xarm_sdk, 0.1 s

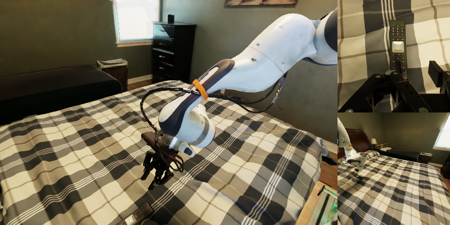R 516 341 172, 2 61 -79, 100 0 2, 43. Camera 180 543 713, 65 -56 -52, -63 -78 5
arm.set_servo_cartesian([516.1, 340.5, 172.1, 178.3, -37.3, 91.1])
arm.set_gripper_position(425)

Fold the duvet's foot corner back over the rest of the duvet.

arm.set_servo_cartesian([499.7, 324.2, 188.7, 179.8, -34.4, 90.3])
